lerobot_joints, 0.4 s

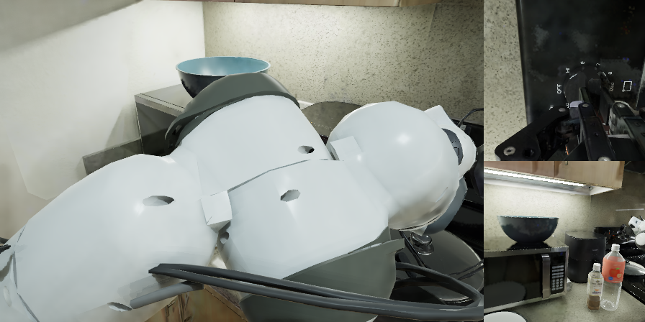R joints -64 49 47 -95 -36 193 -94, 806 -306 287, 93 -5 -36, -36 2 -93, 14. Camera -13 -332 618, 70 54 -46, 61 -79 0
{"j1.pos": -63.6, "j2.pos": 48.9, "j3.pos": 47.0, "j4.pos": -94.7, "j5.pos": -35.5, "j6.pos": 193.4, "j7.pos": -94.2, "grip.pos": 16}

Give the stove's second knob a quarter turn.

{"j1.pos": -62.9, "j2.pos": 48.2, "j3.pos": 45.8, "j4.pos": -94.8, "j5.pos": -36.3, "j6.pos": 193.7, "j7.pos": -93.8, "grip.pos": 0}
